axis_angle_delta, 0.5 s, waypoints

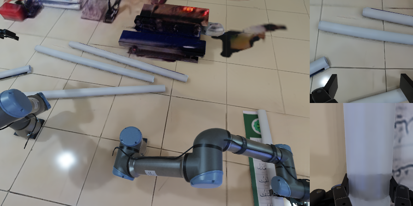R -111 -1192 28, 0 0 -100, -4 100 0, 54. L 374 421 426, 47 -2 -88, 2 -100 3, 88. Camera -294 -547 1149, 49 9 -87, 19 -98 0

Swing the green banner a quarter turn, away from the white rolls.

right position: 0.0 0.0 -0.6; rotation: -0.19 0.15 -0.97 0.4; gripper: 1.4
